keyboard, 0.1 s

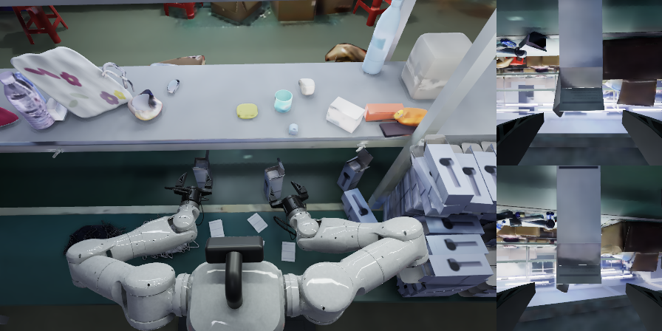R 120 1053 627, -28 26 93, -96 -1 -29, 88. L -238 1050 678, 2 21 98, -100 -1 2, 89. Camera 1290, -1 82 57, 100 2 0

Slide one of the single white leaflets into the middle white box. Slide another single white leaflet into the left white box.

R> d3 r3 s9 L> r4 s9
